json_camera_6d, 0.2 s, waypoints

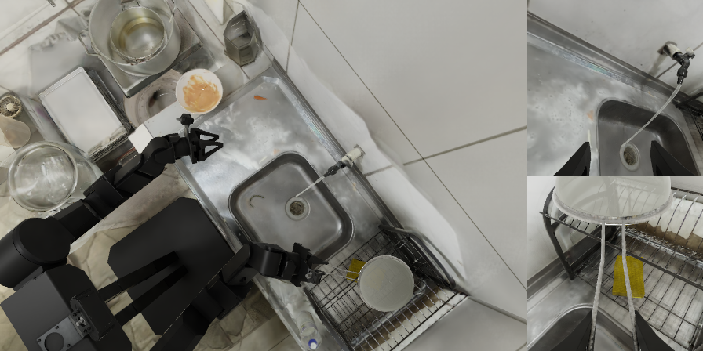R 165 256 876, 89 22 40, -24 97 0, 26. L -143 -105 971, 92 -19 35, 38 62 -69, 42. Camera 1287, 0 -10 -99
{"right": {"position": [0.165, 0.256, 0.876], "rotation": [0.393, 0.096, -0.915, -0.244, 0.970, -0.002], "gripper": 0.026}, "left": {"position": [-0.143, -0.105, 0.971], "rotation": [0.084, -0.764, -0.639, 0.385, 0.617, -0.687], "gripper": 0.042}}

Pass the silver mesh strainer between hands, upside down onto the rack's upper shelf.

{"right": {"position": [0.216, 0.280, 0.880], "rotation": [0.446, 0.124, -0.886, -0.414, 0.906, -0.082], "gripper": 0.000}, "left": {"position": [-0.166, -0.093, 0.971], "rotation": [0.185, -0.592, -0.784, 0.489, 0.748, -0.449], "gripper": 0.042}}
